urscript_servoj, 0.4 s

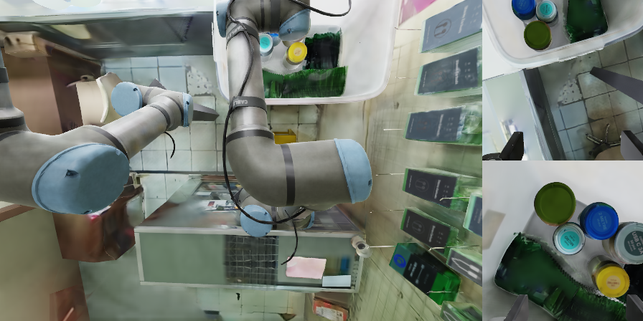R joints -40 -127 -79 -62 92 -25, 559 166 472, 1 7 -100, 97 -26 0, 88. L joints -55 -72 -101 -96 91 95, 367 403 752, 0 0 -100, -87 -50 0, 87. Camera 242 -41 1257, -18 -10 -98, 70 -71 -6
servoj([-0.7028, -2.2117, -1.3802, -1.0796, 1.6072, -0.4410]) # right
rq_move(0) # right
servoj([-0.9582, -1.2526, -1.7706, -1.6773, 1.5913, 1.6597]) # left
rq_move(1) # left

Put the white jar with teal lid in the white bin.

servoj([-0.7044, -2.2070, -1.3788, -1.0804, 1.6076, -0.4427]) # right
rq_move(0) # left
